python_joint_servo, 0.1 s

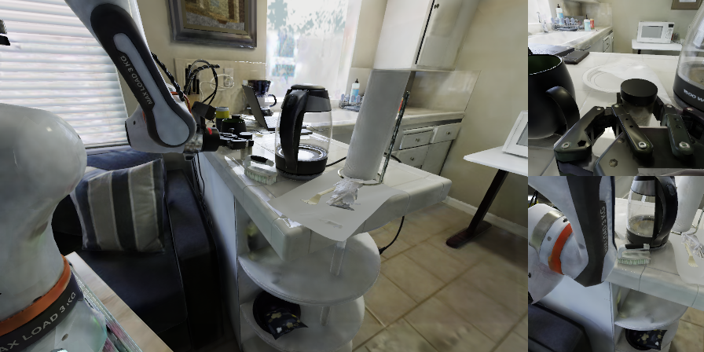R joints 47 5 -26 -147 -129 122 -21, 581 70 382, 91 -37 -17, -38 -93 0, 43. Camera 26 -379 579, 75 51 -42, 57 -82 2
arm.servo_j([0.822, 0.083, -0.451, -2.561, -2.247, 2.133, -0.371])
arm.gripper.move(0.043)

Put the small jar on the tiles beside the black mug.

arm.servo_j([0.819, 0.077, -0.447, -2.567, -2.245, 2.132, -0.373])
arm.gripper.move(0.003)
